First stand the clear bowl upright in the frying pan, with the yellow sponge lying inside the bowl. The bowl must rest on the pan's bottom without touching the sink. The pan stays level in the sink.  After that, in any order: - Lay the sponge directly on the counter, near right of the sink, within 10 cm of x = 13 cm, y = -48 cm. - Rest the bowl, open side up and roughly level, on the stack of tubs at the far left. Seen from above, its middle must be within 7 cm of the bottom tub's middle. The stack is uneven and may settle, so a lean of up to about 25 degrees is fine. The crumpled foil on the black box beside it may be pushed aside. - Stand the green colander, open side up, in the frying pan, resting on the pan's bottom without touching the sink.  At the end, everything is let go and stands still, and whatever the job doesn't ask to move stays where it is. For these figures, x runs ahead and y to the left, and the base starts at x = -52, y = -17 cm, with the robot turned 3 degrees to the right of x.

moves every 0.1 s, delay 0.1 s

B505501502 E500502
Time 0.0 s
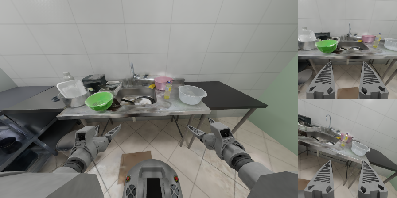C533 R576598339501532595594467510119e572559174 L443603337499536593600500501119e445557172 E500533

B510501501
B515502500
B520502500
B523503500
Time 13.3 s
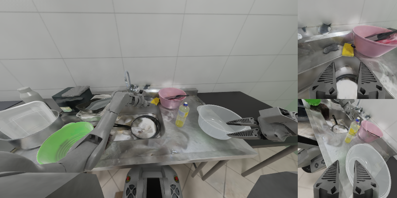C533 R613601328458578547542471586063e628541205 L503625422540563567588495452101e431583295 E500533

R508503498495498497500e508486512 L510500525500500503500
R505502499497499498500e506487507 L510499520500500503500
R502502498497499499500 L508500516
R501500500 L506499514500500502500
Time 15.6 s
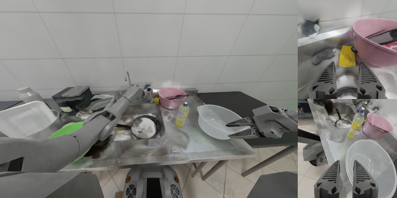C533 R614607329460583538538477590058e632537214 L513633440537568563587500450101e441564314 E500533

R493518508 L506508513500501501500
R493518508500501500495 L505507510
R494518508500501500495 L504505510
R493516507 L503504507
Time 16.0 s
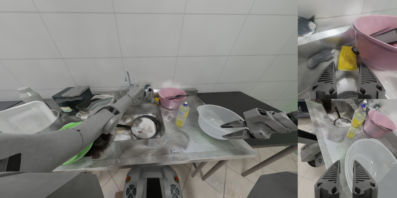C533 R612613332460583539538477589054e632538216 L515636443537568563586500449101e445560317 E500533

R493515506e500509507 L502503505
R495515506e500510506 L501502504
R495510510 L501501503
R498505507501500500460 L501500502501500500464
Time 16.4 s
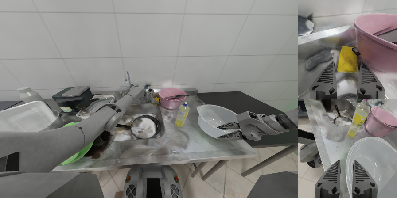C533 R609619335460583538538477590053e633540218 L515638445537568563586500449101e447557318 E500533

R500502502500500500460 L500500501501500500464
R501501501500500500467 L499501500500500500483
R500501501500500500491 L498501501500500500495
R500501500500500500493 L498500501500500500494
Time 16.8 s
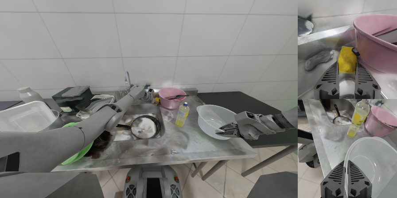C533 R609619335460583539538477590008e633540219 L516638445537568563586500449071e447557318 E500533

R500501500500500500493 L499500501500500500494
R500501500500500500493 L499500501500500500504
R499495499 L491498498
R498489498 L484496494
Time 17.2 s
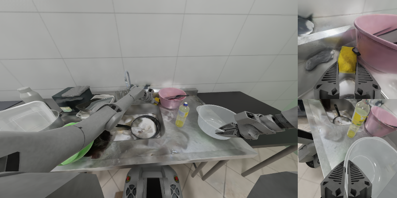C533 R608619335460583538538477590008e633540218 L515636446538567564586500449071e445558318 E500533

R497484498 L478495490
R496483499 L478494489
R496486499 L483490489
R496490499 L488489490
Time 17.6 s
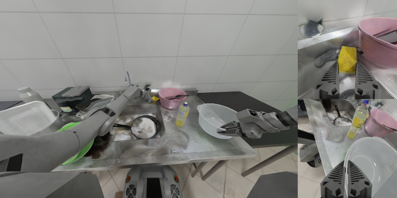C533 R608614334461584538538477590008e633540218 L507632443537567564586501449071e439562315 E500533

R497492500 L492489492
R497493501 L493492494
R497493501 L495494494
R496491500 L494492494
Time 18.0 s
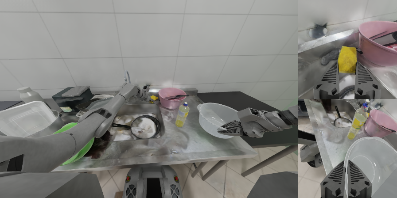C533 R608613334461584538538477590008e633539217 L504628441537567564586501449071e435563313 E500533

R496488500 L493489493
R496490501 L495493495
R497494501 L498499496
R497496501 L500502497
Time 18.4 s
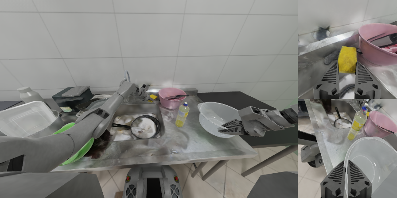C533 R607611333461584538538477590008e633539217 L502624439537567564586501449071e433563313 E500533

R498496502 L500502498
R498496502 L501502498
R498496502 L501502498
R499498501 L500502498
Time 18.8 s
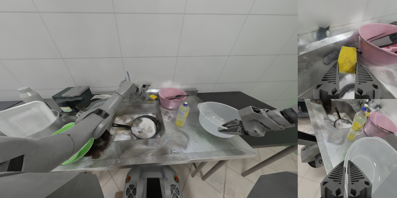C533 R607610333460583538538477590008e633539217 L502624439537568563586500449071e433564312 E500533

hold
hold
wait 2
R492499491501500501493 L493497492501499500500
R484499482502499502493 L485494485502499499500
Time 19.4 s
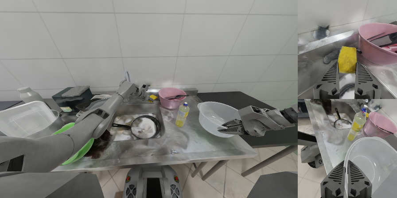C533 R606610333460583539538477589008e632539214 L501623438537567564586500450071e431565310 E500533

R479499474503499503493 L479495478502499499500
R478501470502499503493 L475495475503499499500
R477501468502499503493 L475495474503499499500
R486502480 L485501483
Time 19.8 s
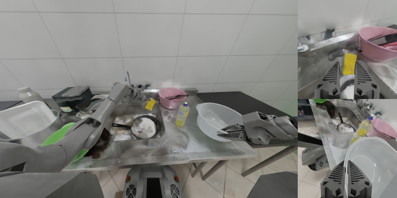C533 R597608322456580541537474589008e628540205 L493619430538563568587501451063e425572303 E500533

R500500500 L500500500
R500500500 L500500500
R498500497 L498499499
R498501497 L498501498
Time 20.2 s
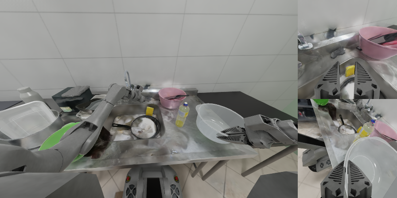C533 R596608321455579542537474589008e626540201 L491619428537563568587501451063e422573300 E500533

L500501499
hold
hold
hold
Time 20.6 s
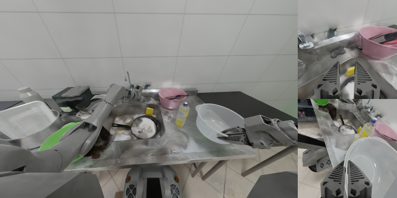C533 R596608321455579542537474589008e626540201 L491619428537563568587501451063e422574300 E500533

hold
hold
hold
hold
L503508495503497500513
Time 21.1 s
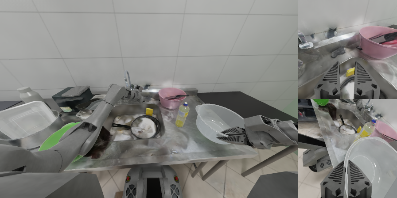C533 R596608321455579542537474589008e626539201 L491619428537563568587501451063e423576298 E500533

L505516490506494500513
L508524487508493499521
L508526486508492499516
L508528486508492499522
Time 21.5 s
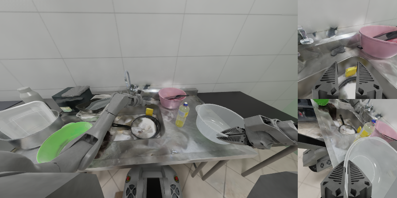C533 R596608321455579542537474589008e626539201 L493626425530556577592505460087e426585289 E500533

L510528487508492499516
L508528489508492499514
L507527490507493499508
L504518493504495500500
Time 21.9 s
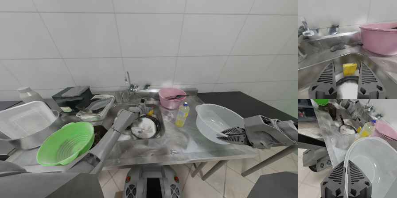C533 R596608321455579542537474589008e626539201 L497637420523547585595508470107e431594277 E500533

L503514496504496500506
L502512498505496500505
L502515496504496500500
L502511497504496500500
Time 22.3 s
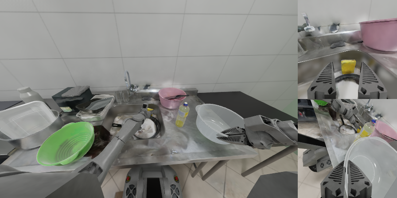C533 R596608321455579542537474589008e626539201 L498642419518543589597509476111e435597273 E500533

L501506499503497500500
L501505500
L500504501502498500500
L500504500502498500500
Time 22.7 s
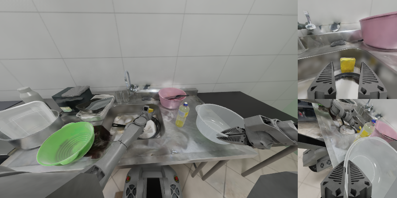C533 R596608321455579542537474589008e626539201 L499645418516540590597509479111e437598271 E500533

L501504499502498500500
L501504500503498501500
L501505500503498501500
L500503500
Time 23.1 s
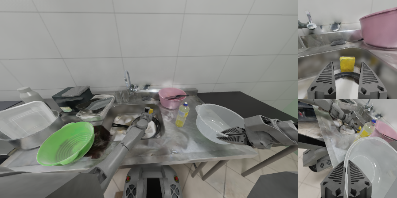C533 R596608321455579542537474589008e626539201 L499647418514538592598510481111e439598270 E500533

hold
L499498501
L499499501
hold
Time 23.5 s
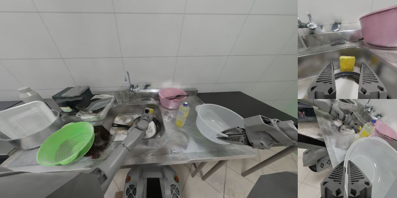C533 R596608321455579542537474589008e626539201 L499647418513537592598511482111e439598270 E500533

hold
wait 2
L501507508
L501515515
L503516519500500501500
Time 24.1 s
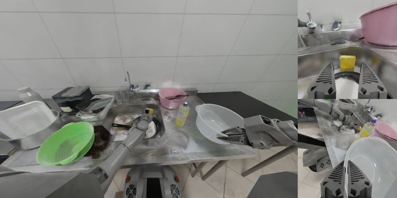C533 R596608321455579542537474589008e626539201 L499651420513538592598511482111e441598273 E500533

L504513519
L504510518
L503509517
L503507514
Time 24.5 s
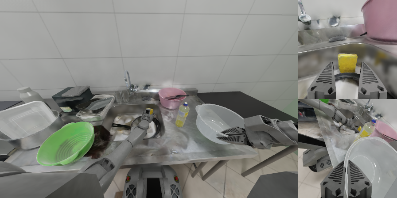C533 R596608321455579542537474589008e626539201 L500657427512538592598512482111e444595280 E500533

L504505513
L503503510
L503501508
L502500506
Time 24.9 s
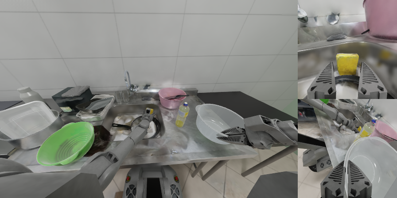C533 R596608321455579542537474589008e626539201 L500659430512538592598512482111e447593284 E500533

L502500504
L502499502500501500460
L502499501499501500460
L501499501499501500468
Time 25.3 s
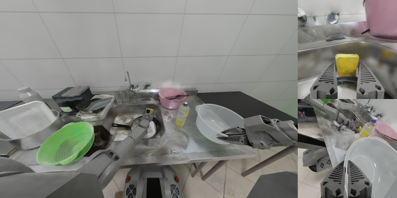C533 R596608321455579542537474589008e626539201 L501659431512538592598512482072e447592286 E500533

L500500501500500500490
L499500501500500500491
L500500501500500500491
L500486500
